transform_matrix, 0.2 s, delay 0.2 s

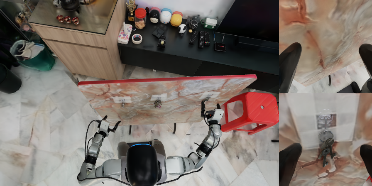R 309 -420 479, 96 -13 -26, -14 -99 -1, 75. L 275 180 361, 80 -40 -46, -44 -90 1, 75. Camera 53 17 1440, 35 -2 -94, -5 -100 0
right matrix: 0.254 -0.136 0.958 0.309 -0.045 -0.991 -0.129 -0.420 0.966 -0.010 -0.258 0.479; gripper: 0.075
left matrix: 0.413 -0.442 0.796 0.275 -0.198 -0.897 -0.396 0.180 0.889 0.006 -0.458 0.361; gripper: 0.075

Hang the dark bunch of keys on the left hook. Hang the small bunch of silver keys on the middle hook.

right matrix: 0.253 -0.136 0.958 0.309 -0.044 -0.991 -0.129 -0.420 0.967 -0.010 -0.256 0.479
left matrix: 0.426 -0.420 0.801 0.276 -0.188 -0.907 -0.376 0.186 0.885 0.009 -0.466 0.359
